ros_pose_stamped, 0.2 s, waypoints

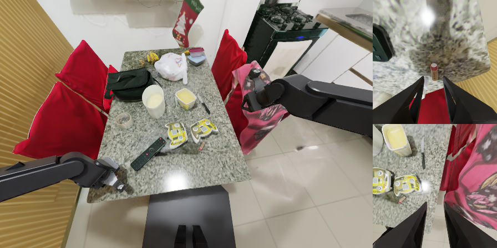R 539 -218 218, 39 14 -91, 34 -94 1, 34. L 297 362 32, 14 22 -96, -85 52 -1, 39. Base. Camera 218 24 594, 52 1 -86, 2 -100 0
right_pose: {position: {x: 0.5386, y: -0.2181, z: 0.2178}, orientation: {x: -0.962, y: -0.170, z: -0.209, w: 0.033}}
right_gripper: {position: 0.0341}
left_pose: {position: {x: 0.2971, y: 0.3622, z: 0.0320}, orientation: {x: -0.486, y: 0.864, z: 0.063, w: 0.118}}
left_gripper: {position: 0.0393}
base: {forward: 0.0000, left: 0.0000, turn_left: 0.000}

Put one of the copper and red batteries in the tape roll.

right_pose: {position: {x: 0.5387, y: -0.2181, z: 0.2177}, orientation: {x: -0.962, y: -0.171, z: -0.210, w: 0.033}}
right_gripper: {position: 0.0356}
left_pose: {position: {x: 0.2936, y: 0.3600, z: 0.0209}, orientation: {x: -0.486, y: 0.865, z: 0.063, w: 0.111}}
left_gripper: {position: 0.0401}
